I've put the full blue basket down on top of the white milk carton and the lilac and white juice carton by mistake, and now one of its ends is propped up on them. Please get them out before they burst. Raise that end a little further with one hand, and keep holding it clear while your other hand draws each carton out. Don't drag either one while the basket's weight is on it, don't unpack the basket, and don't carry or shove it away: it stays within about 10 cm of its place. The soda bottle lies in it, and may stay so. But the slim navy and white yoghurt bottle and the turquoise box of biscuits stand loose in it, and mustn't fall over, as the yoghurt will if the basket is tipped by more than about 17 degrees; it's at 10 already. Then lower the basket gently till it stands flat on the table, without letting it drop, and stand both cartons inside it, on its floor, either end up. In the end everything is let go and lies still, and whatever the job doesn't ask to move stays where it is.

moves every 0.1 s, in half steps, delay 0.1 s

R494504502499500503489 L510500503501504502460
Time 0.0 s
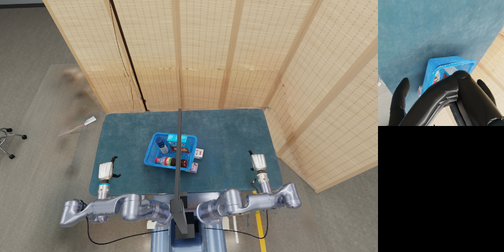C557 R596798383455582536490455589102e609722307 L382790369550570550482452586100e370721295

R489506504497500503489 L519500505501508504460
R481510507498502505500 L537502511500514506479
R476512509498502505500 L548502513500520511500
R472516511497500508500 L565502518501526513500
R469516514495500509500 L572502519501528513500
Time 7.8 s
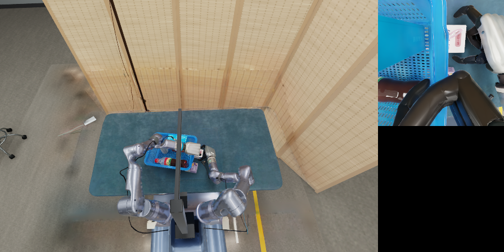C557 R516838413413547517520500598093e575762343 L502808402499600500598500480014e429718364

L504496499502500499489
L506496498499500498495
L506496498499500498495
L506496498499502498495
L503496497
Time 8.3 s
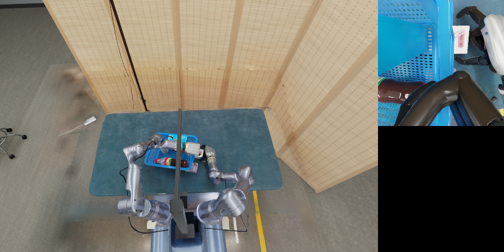C557 R516838413413547517520500598093e575762343 L502808402499600500598501480011e429718364

L503496497
L504498499
hold
L502496499
L500496500
L499492503499500498495
L497490503500498496495
L493490505
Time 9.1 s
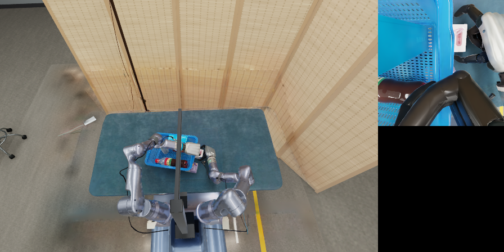C557 R516838413413547517520500598093e576762343 L502807401501600500598499479011e429718364

L491490506499498496495
L493492505
L493494505
L494498502
L494500502
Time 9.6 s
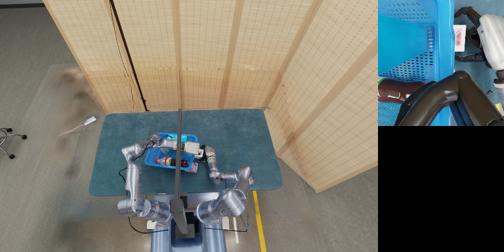C557 R516838413413547517520500598093e576762343 L501805401503600499598497480010e428718364

L494500502
L495500504
L497502503
L496502501
L496502501
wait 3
R500500500500500500460
R500500500500500500460
R500500500500500500470
R500500500500500500482
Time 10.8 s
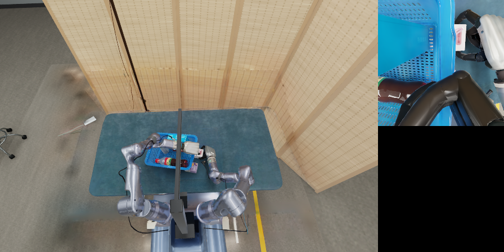C557 R516838413413547517520500598061e576762342 L501805401503600499598497480010e427717363

R500500500500500500482
R500500500500500500482
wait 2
R503500501
R504500500
R518498497
R532498494
R545496493501500497490
R549492494
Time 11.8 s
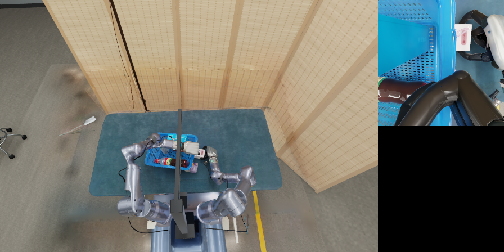C557 R521838412414548517519500598061e579760342 L501805401503600499598497480009e427717363

R553486499503498490490
R553480505502494484490
R540470514504492477490
R531466520504490471490
R515458526505488468490
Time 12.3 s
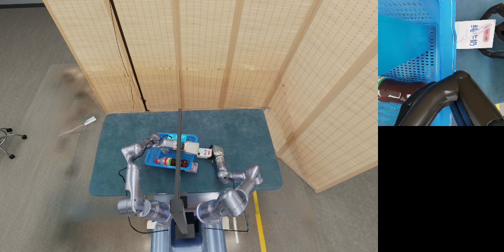C557 R533834413422562513513495599061e584752343 L501805401503600499598497480009e427717363

R511456532506488466490
R507456534508488465490
R506458532508488465490
R508464531506488466490
R509468533506486466490
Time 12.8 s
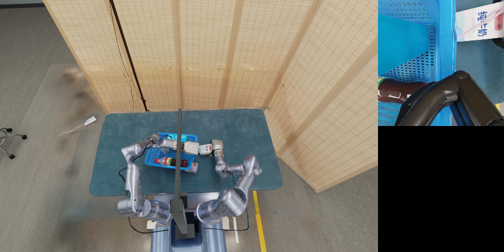C557 R537825420445583509500489599061e580742352 L501805401503600499598497480009e427717363

R507474534506486466490
R509478535507488463490
R509482533507488463490
R507486534508488465490
R504488533506486466490
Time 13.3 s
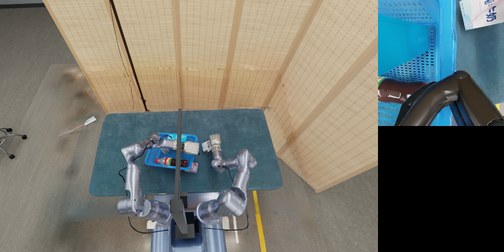C557 R540822427475596508484487598061e572736358 L501805401503600499598497480009e427717363

R506488532505486464490
R506488532507486463490
R503490531506488466490
R501492519503492480490
R500492517505492479490
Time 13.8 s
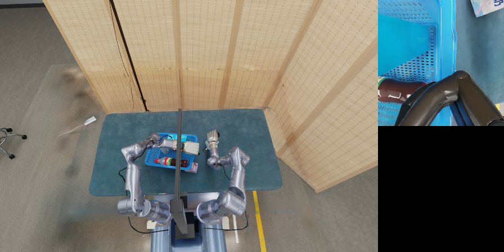C557 R542820434505599511470491595061e563736362 L501805401503600499598497480009e427717363

R504492520505490470490
R500492517505492479490
R499494513505492479490
R503494514505488470490
R497498510505488470490
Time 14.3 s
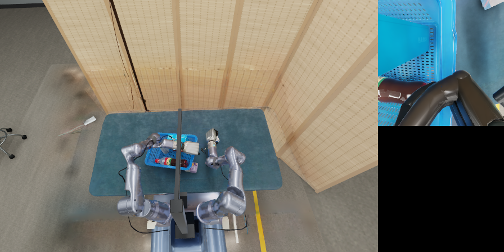C557 R544819437527595515460497592061e558738363 L501805401503600499598497480009e427717363

R497502508504490473490
R495504504503494481490
R495504504504496488490
R499504503503498492490
R498506501
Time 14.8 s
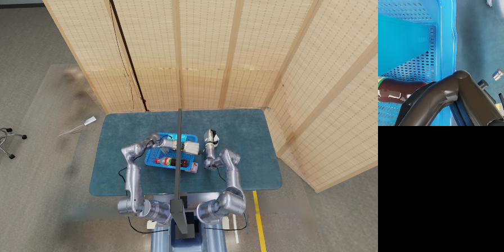C557 R544820438539590520456499590061e553740363 L501805401503600499598497480009e427717363

R497506499
R497504499
R497504499
R497504499
R497504499
R497504499
R497504497
R497504497
R497504499498498501536
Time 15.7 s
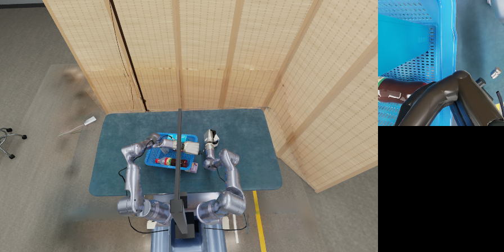C557 R544820439539590520456499590061e553741363 L501805401503600499598497480009e427717363

R497504499498498501536
R497502499498500501521
R500498500500500500506
hold
hold
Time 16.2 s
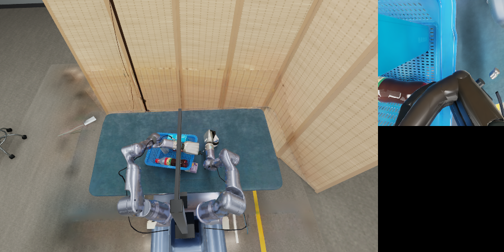C557 R543821438539590519455500589083e553741363 L501805401503600499598497480009e427717363

hold
R501496502
R500494500
R500486500
R499478498501502502500
R495470493499504509500
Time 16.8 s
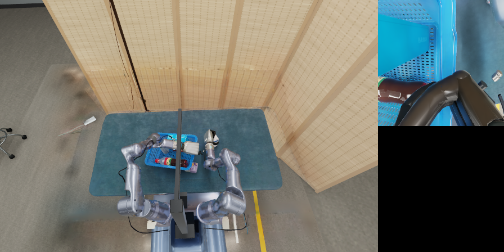C557 R543819438538590519455500590083e554739363 L501805401503600499598497480009e427717363

R492470486499506513500
R486472475497508520500
R482476466498508527500
R478484455497510531500
R479492446496512534500
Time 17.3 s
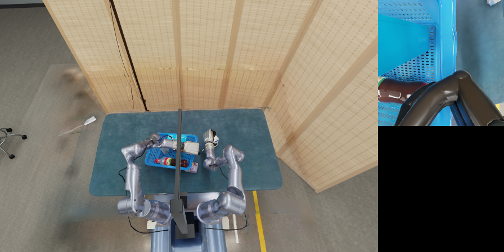C557 R539813430521597515462494592084e558733363 L501805401503600499598497480009e427717363

R475498441495514536500
R476498443495514536500
R474500444495512536500
R476502445495512536500
R479510446494514534500
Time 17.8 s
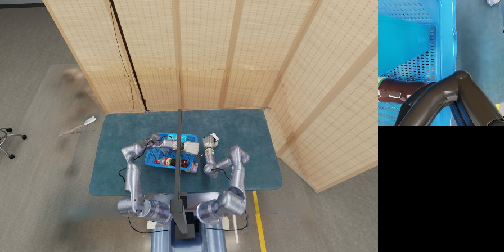C557 R531814415489599509475488596084e565735361 L501805401503600499598497480009e427717363

R481516445494514534500
R481526445495512536500
R484532448495512536500
R487538449494512534500
R487542449494512534500
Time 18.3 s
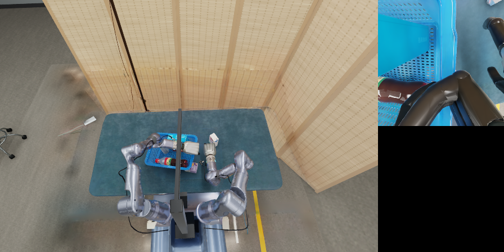C557 R526820403458590508491487599084e572744356 L501805401503600499598497480009e427717363

R487544449494512534500
R489546451492512535500
R489546451494512534500
R490544452495510532500
R493530466495506519500
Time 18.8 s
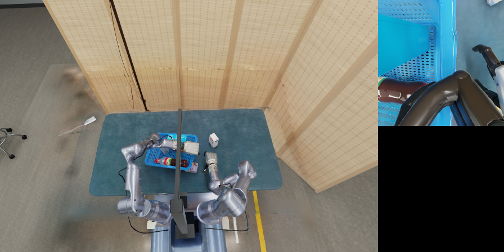C557 R522830391432573510505490599084e577755347 L501805401503600499598497480009e427717363

R497524475496506517500
R491520478496506523500
R496524474495506521500
R498514484498504511500
R497514486497504510500
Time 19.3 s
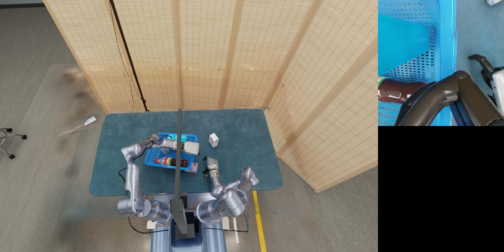C557 R521834386422561512511495599084e580760340 L501805401503600499598497480009e427717363

R493512488499504513500
R495514487497504514500
R494512490498504511500
R494508491498504511500
R493508492497504514500
